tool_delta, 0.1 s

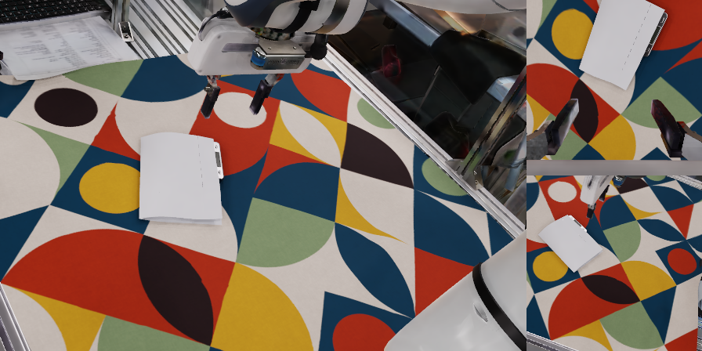R 87 556 712, -12 99 -6, 85 13 51, 81. Camera 793, 17 69 71, 97 -24 0

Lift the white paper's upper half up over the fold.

R499505517512502505500
